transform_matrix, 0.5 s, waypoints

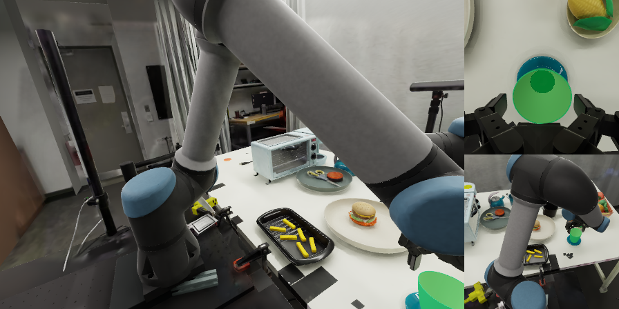R 430 -369 95, -1 0 -100, -7 -100 0, 85. Camera 9 -432 478, 41 86 -30, 87 -47 -14
matrix: 0.997 -0.075 -0.009 0.430 -0.075 -0.997 0.002 -0.369 -0.009 -0.001 -1.000 0.095; gripper: 0.085

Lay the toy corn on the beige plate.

matrix: 0.997 -0.075 -0.003 0.432 -0.075 -0.997 -0.005 -0.371 -0.003 0.005 -1.000 0.102
